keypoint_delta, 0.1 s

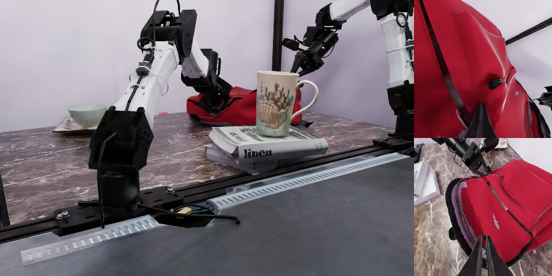R 294 110 1267, -70 68 -22, -25 6 97, 9. L 57 194 1216, 37 43 82, 61 -78 14, 0. Camera 269, 0 25 97, 100 1 0

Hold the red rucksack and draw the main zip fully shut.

R509526511490485496495489479 L491498501494499504494499503
